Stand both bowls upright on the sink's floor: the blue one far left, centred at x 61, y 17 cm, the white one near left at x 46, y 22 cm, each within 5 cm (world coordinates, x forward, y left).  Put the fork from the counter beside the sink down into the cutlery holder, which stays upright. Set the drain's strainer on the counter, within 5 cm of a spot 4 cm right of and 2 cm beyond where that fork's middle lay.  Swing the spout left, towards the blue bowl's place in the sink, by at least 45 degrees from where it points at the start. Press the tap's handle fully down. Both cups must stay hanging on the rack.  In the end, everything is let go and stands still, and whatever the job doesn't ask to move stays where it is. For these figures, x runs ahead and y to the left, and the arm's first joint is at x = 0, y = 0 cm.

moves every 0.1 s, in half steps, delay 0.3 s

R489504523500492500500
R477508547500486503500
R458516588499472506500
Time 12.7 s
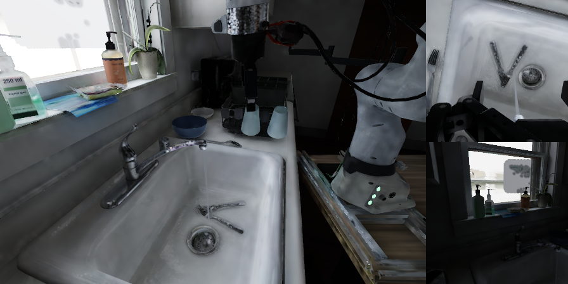C528 R524543379512599512492513401089e633450372

R444522623499464506500
R436530646499458506500
R432536654499454506500
R428542655499452506500
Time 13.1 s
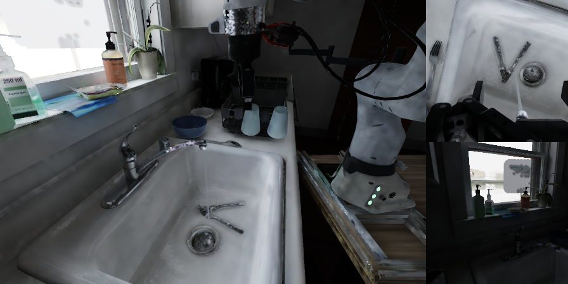C528 R521543385509599512500512401089e631450373

R426544653499450506500
R426550653502448506489
R426554653502448506489
R429562654502448506480
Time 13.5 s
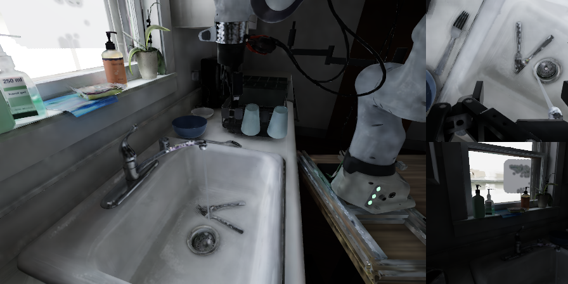C528 R512549406502599512521511403089e623449376

R430568651502450506490
R432574647499450506480
R431578645499450506489
R435576635501454504482
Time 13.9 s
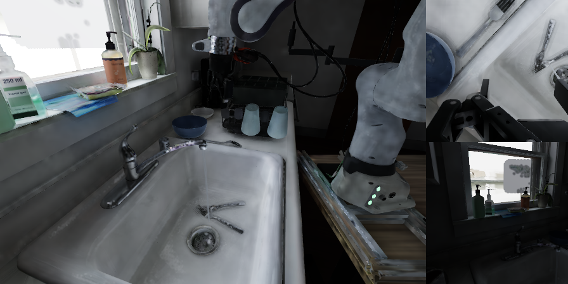C528 R503557428495599511545513411071e610449381

R438574628502458506492
R447560601501466504489
R458546581501472504500
R468524551502482503500
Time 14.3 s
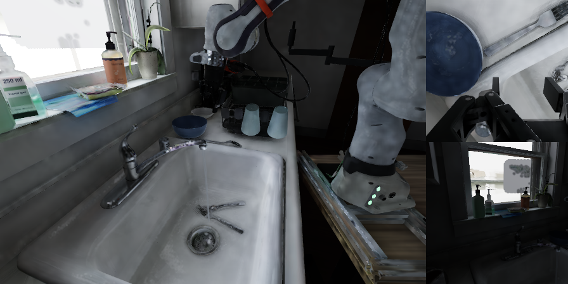C528 R496569447489599508564513424051e595452386

R475508531502490503500
R481498514500494503500
R486494508
R489494505
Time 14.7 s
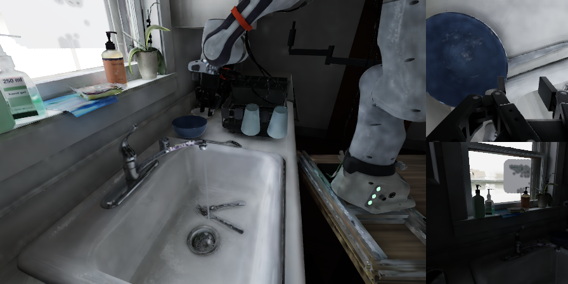C528 R492576458487599507573514433044e583456390

R492496506
R494498505
R498500504
hold
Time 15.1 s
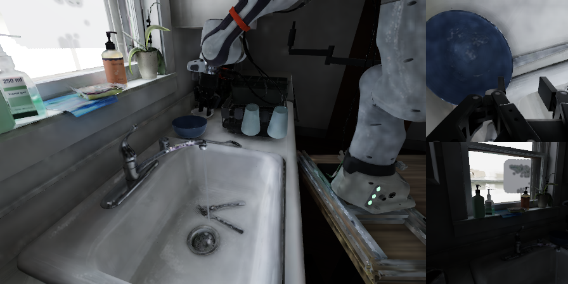C528 R490576459486599507573515434044e582456390

hold
hold
hold
hold
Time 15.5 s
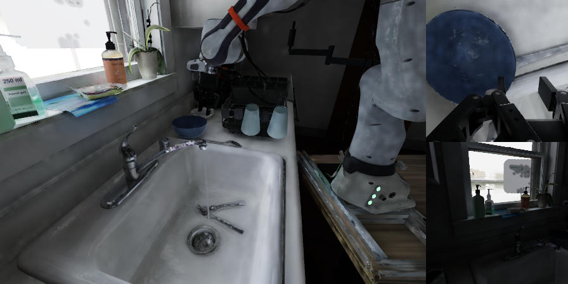C528 R490576459485599507574515434044e582457390

hold
R497522500
R494544502
R489572505
R484592512
R482592516
R481584519
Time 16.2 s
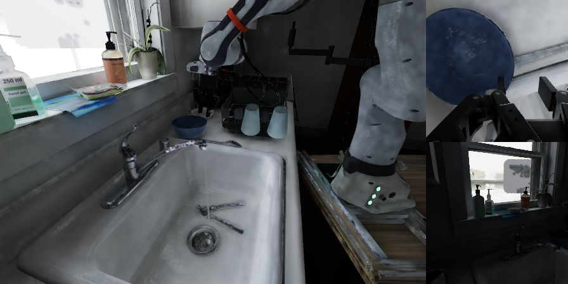C528 R490578458486599505574514434044e580458391

R483566517507500502500
R485552516505500504500
R487530512505500504500
R488514511
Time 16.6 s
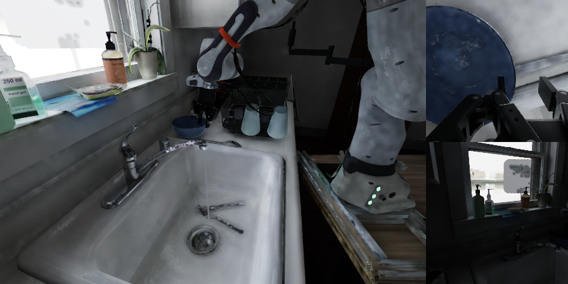C528 R489592459487599505574513434044e573462393

R490502510
R492496509
R495496506
R496498505
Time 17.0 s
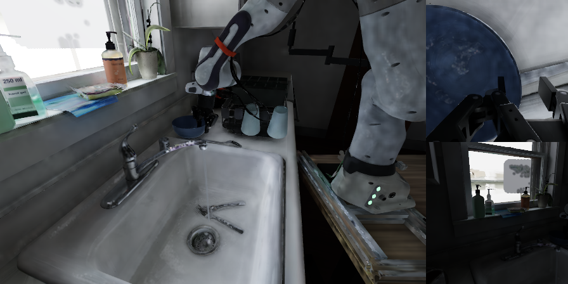C528 R488597460488599505574513434044e569465395

R498500504
hold
hold
R504502499
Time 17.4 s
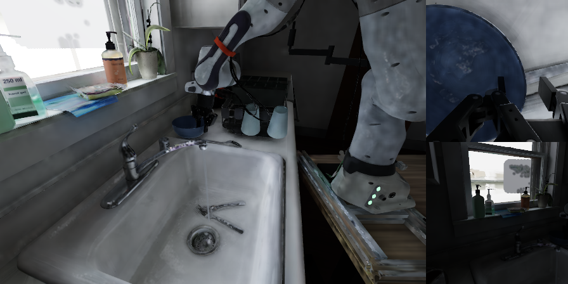C528 R487596461486599506574514434044e569465395

R505502496
R503500498
hold
hold
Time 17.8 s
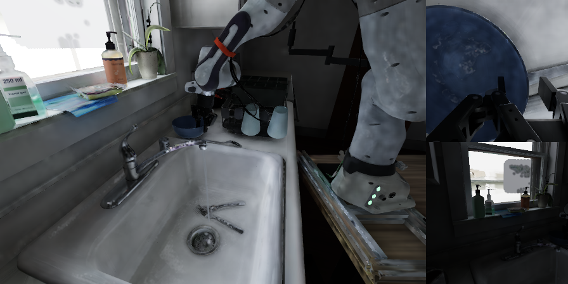C528 R486597461486599507574515434044e569465395

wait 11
R502498499500500500460
R502498499500500500460
R502498499500500500460
R502498499500500500469
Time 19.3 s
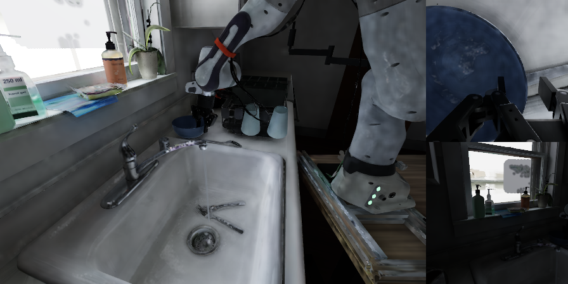C528 R487597461486599507574515434043e569465395

R502500499500500500479
R502500499500500500489
R505472496
R507442492
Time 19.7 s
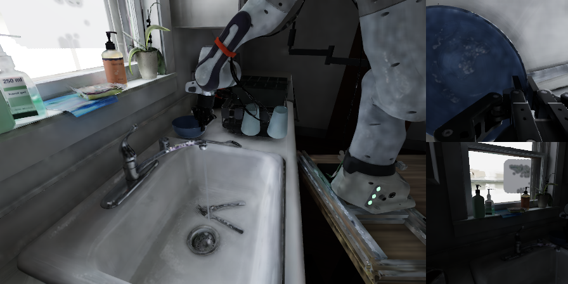C528 R487597461486599507574515434008e569465395

R516396471
R525362449499496498496
R535352410499494496496
R544358378499490496496
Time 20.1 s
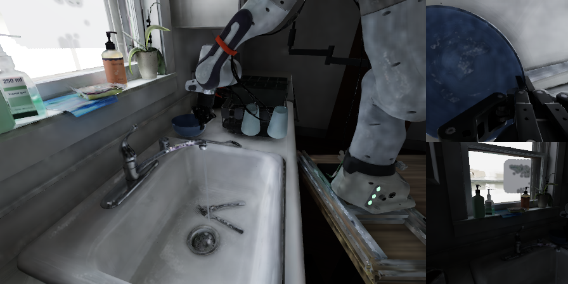C528 R486594461485599507574516434004e572463394

R551376353499488496496
R554394341499488496496
R552408338500486497496
R549414337500486497496
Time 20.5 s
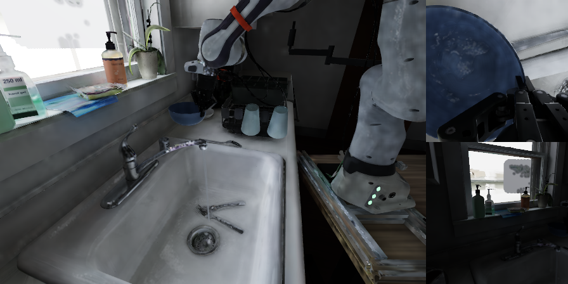C528 R487576452484599506577516438004e583456389

R545422338502484499496
R539428337502482499496
R532436338503482498496
R526444337503480498496
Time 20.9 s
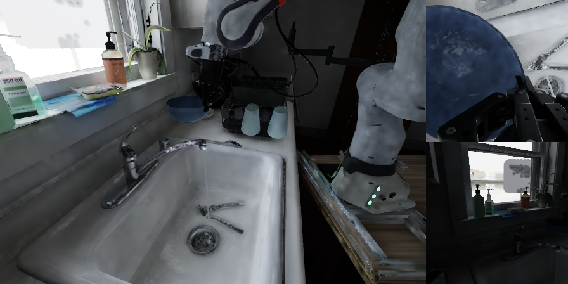C528 R493560424484599503583515447004e605449381

R516454337503480498496
R509462337504478499496
R504476336503478498496
R498486335503478498496
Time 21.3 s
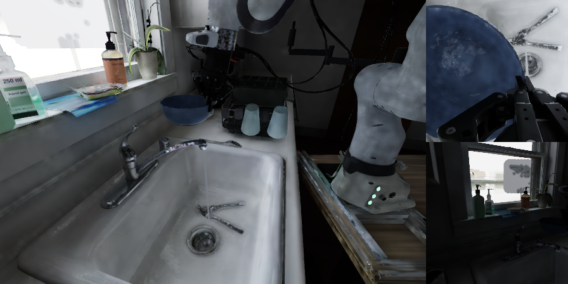C528 R496551397484599501590515459004e618448377

R489514337500478497496
R483536339500478497496
R472576357499480498496
R456610373499482498496
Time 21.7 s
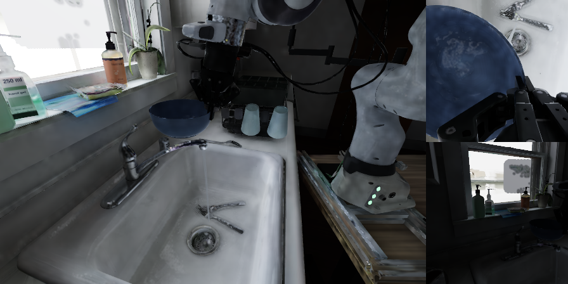C528 R497548371483599500595516473004e622448375

R448646402499486498496
R443668423498488497496
R442680441498492497496
R442684451499492498496
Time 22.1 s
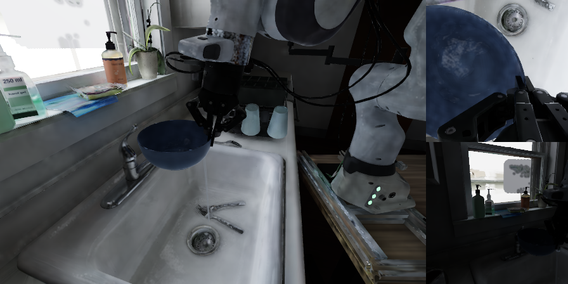C528 R497558349483599499598516487004e615448373

R444688461500494500496
R445688466500494500496
R449690471
R449692475
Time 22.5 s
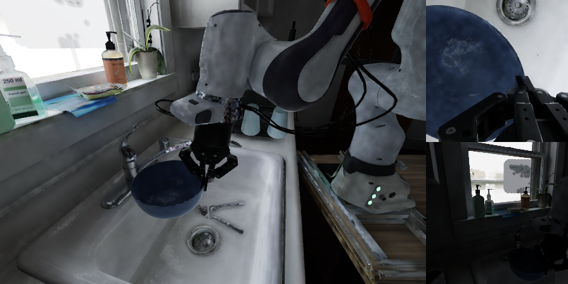C528 R493583341485599496599515493004e594451369

R450694482
R452696488
R455676493
R456656495
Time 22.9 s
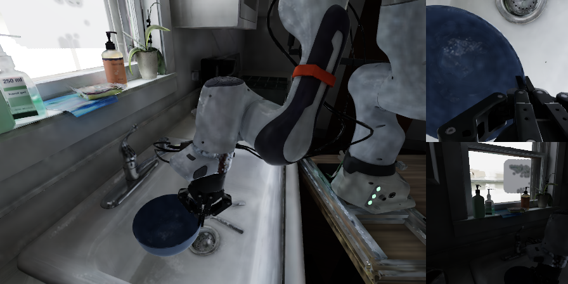C528 R491608337485599495599515497004e573461365

R462618496
R465588496
R468566496
R472556499
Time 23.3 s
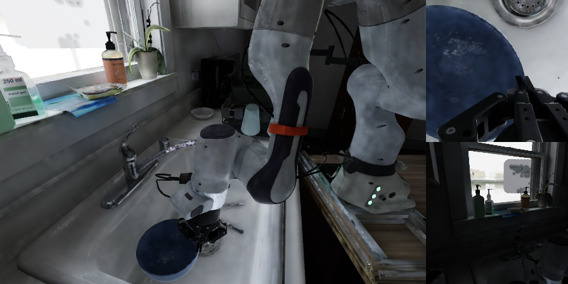C528 R489632337486599494599514496004e556475361

R474542499
R480532500
R481526501
R483520500
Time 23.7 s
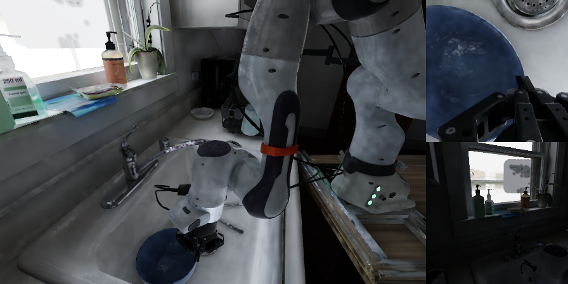C528 R487640336486599494599514496004e551482359

R483520500
R484520502
R486518501
R490516500
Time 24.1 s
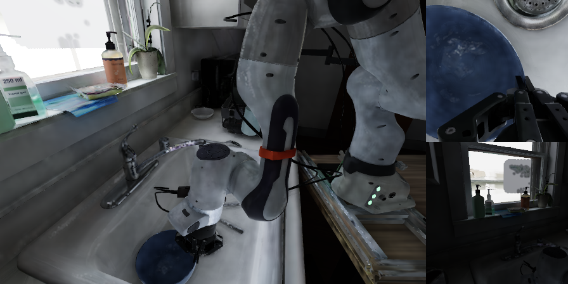C528 R486641336485599495599514496004e550483358

R494510499
hold
hold
hold
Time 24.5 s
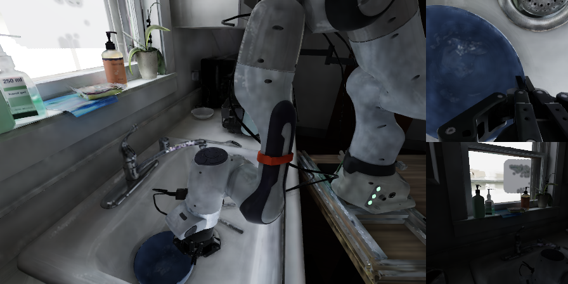C528 R485643336485599496599515495004e549485357

hold
R501500504502498499536
R500502503502498499536
R501500502502498499535
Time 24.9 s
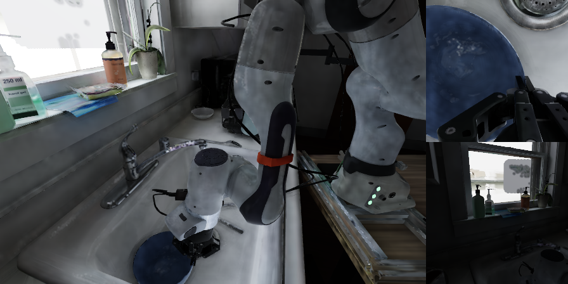C528 R484643336484599496599515495004e548486357

R503500500502500499525
R510468500502500499516
R514438502500500500506
R519388506499506498500
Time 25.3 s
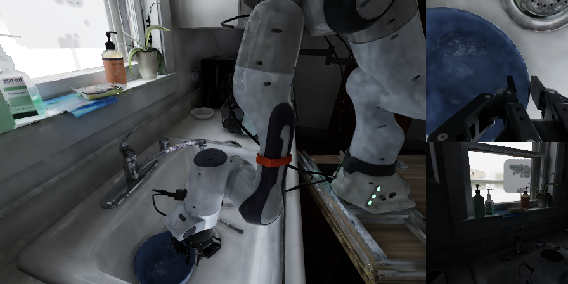C528 R484644336484599496599516495029e548486357

R525344511499512496500
R529310519498532494500
R529290526495548494500
R528286531491562492500
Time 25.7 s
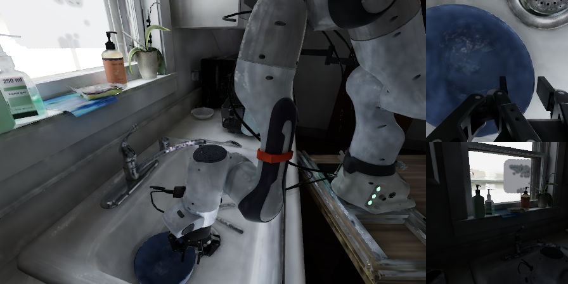C528 R482639336483598496598517495040e551482357

R530290530488568491500
R523300535488572491500
R514310539488576491500
R498322548488578491495
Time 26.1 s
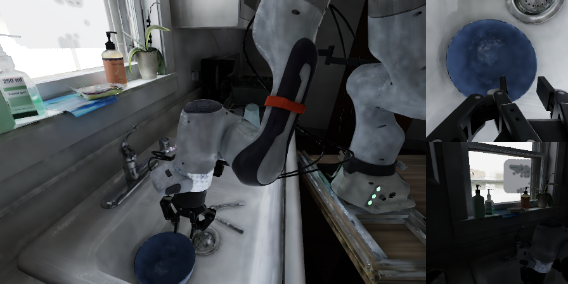C528 R479612339483599499595516472040e565466362

R480330557488580491495
R458344568487580492485
R444356573487578492489
R428372578487576492481
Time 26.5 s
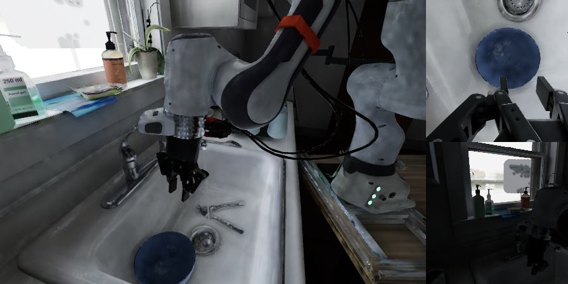C528 R477584345485599500578512438037e581456367

R419384579487576492490
R408396580486576491482
R398408580486576491490
R392446579487572492488
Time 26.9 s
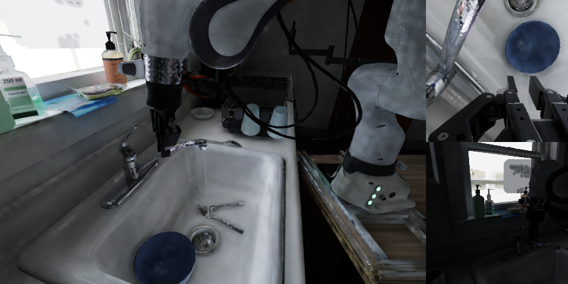C528 R467562358487599502547508412018e585454371

R391480578487570492500
R408514558490556493500
R427532539492542493500
R454530512492524493500
